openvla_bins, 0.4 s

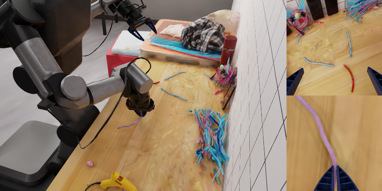R -7 93 1182, 7 54 84, 98 10 -15, 3. L 29 -322 1375, 64 77 -7, -65 49 -58, 102. Camera 831, -1 -80 -61

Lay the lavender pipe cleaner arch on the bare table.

129 141 137 127 127 128 0 128 128 128 128 128 128 255
